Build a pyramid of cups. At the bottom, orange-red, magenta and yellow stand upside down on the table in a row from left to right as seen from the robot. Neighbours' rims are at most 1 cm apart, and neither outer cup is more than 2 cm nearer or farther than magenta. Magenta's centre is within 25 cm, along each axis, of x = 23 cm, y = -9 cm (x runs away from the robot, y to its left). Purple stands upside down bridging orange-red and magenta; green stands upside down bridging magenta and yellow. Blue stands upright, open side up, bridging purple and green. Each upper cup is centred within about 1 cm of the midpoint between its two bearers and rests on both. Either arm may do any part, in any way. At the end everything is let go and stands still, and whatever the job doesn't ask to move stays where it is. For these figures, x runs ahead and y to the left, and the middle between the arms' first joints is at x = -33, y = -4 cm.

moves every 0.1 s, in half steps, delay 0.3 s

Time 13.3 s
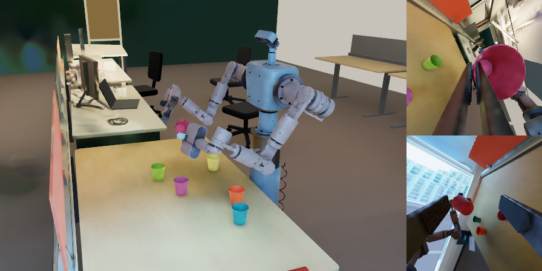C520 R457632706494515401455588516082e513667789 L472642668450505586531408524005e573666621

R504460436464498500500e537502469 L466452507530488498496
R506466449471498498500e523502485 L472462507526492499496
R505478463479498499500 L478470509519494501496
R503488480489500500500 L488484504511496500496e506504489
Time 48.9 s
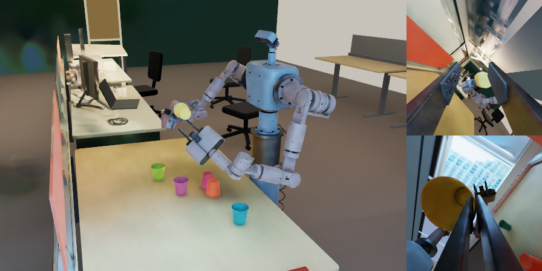C520 R474627679528481406458586470004e500660803 L481622648441461571573437527043e596674607

L501498509
hold
hold
hold
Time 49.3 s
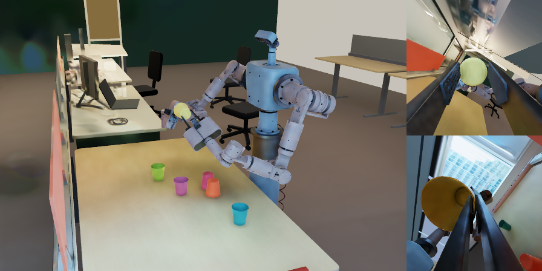C520 R474627679528481406458586470004e500660803 L483619664449462577582450529043e589674614

R504490489 L496490511500500500539
R508478477 L492482523500498500539
R509478476 L492480527500500500512
R511480476 L493484525
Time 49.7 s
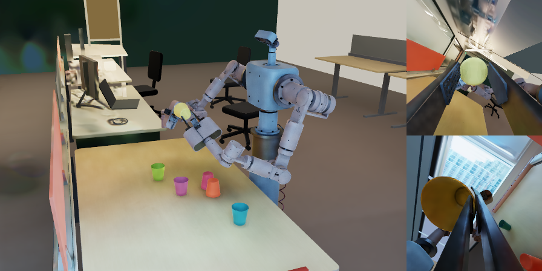C520 R474627678528481406458586470004e500660802 L482619664449462577581450530069e589674614

R505490487 L495490513
R501496496 L499496504
hold
hold
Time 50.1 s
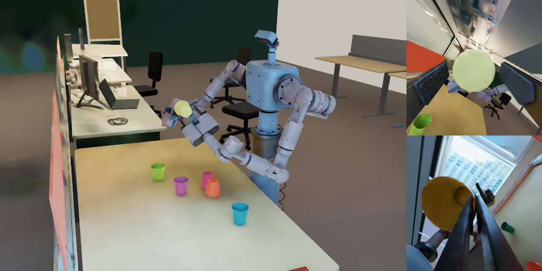C520 R476623674528481406458586470004e500659800 L481616669449462577582450530081e587674615

hold
L500500500500500500463
L500500500500500500463
L500500500500500500485
L500500500500500500485
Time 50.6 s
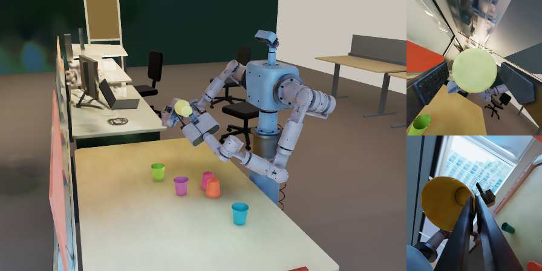C520 R475623674528481406458586470004e500658799 L481615669449462577582450529060e587674616

L500500500500500500485
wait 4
R499500502500500500540 L501500498
R499498502500500500540 L501498496
R495490513500500500519 L505490487
R491484524 L508484477
R489480530 L509480469
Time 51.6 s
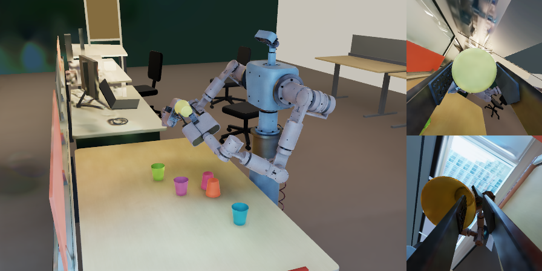C520 R476622674528481406458586470043e499658800 L481615669449462577582450529060e587674615

R488478532 L512478468
R491488520 L507488481
R495498507 L502496494
hold
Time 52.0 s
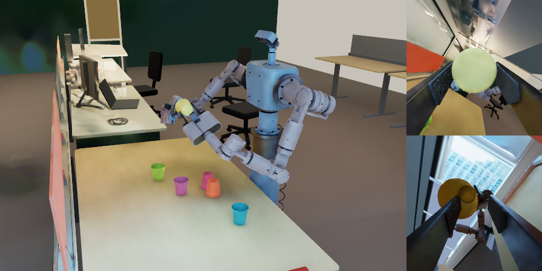C520 R474619679528481406458586470043e498658803 L483611663449462577581450530060e587673612

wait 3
R485544505519498513500e477478515
R447626534553498534500e438438541
R424636556559500536500e435428549
R451564540529500519500e467460526
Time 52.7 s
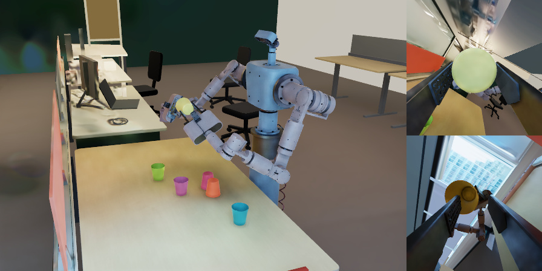C520 R473622680530487405455586474043e495655806 L483611662449462577581450530060e587672611

R488510510507500505500
hold
hold
hold
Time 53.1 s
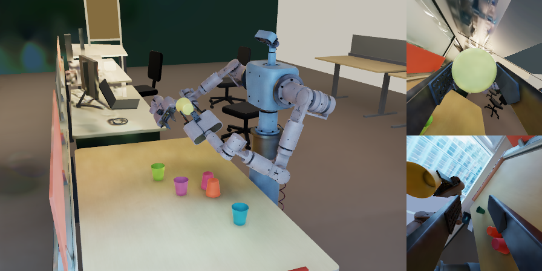C520 R463639688529517406442581496043e487647811 L483611662449462577581450530060e587672611

hold
R498518495506500502500e498496495
R496566482520498509500e490482486
R490624475539496521500e480462474
R477668487557494531500e473446463
R453688517567494539500e471434457
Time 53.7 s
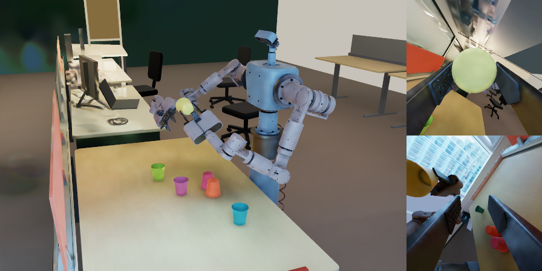C520 R463646686529524407439580501043e486644809 L483611662449462577581450530060e587672611

R426684556570494547500e473428458
R398656593571494549500e476426461
R385612611565496545500e481430465
R395564602550498537500e486442474
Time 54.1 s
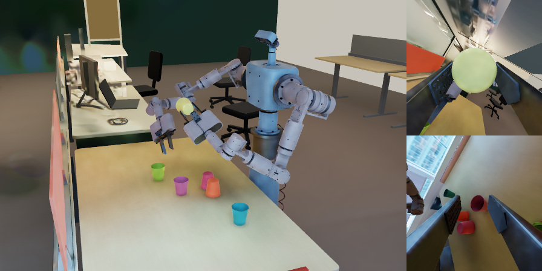C520 R453685690519570431420552530044e481633802 L483611662449462577581450530060e587672611

R430526568532498524500e493464485
R471506526511500510500e498486493
R495500502
hold
